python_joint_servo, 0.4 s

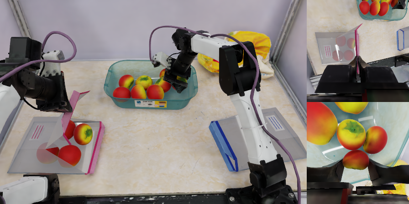R joints 19 137 120 -53 -11 -58, 502 -127 49, 24 30 -92, 96 -22 18, 73. L joints -5 51 60 -59 13 -6, 209 246 222, 59 -27 -76, -14 -96 24, 4. Camera -332 30 750, 72 -4 -69, -6 -100 0
right.servo_j([0.333, 2.395, 2.099, -0.922, -0.199, -1.007])
right.gripper.move(0.073)
left.servo_j([-0.079, 0.891, 1.048, -1.037, 0.226, -0.110])
left.gripper.move(0.004)

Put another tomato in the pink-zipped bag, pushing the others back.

right.servo_j([0.315, 2.240, 2.237, -1.127, -0.464, -0.983])
right.gripper.move(0.033)
left.gripper.move(0.000)
